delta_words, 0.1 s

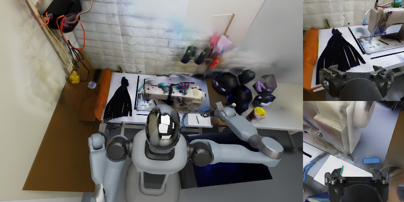R 492 1252 606, -21 88 44, 92 2 38, 87. L -249 1189 511, 27 59 76, 94 1 -34, 103. Camera 1329, 2 87 50, 100 -2 0

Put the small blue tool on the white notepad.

R right 41 down 27 away 38 tipnear 8 ccw 3 tipright 5 close 1
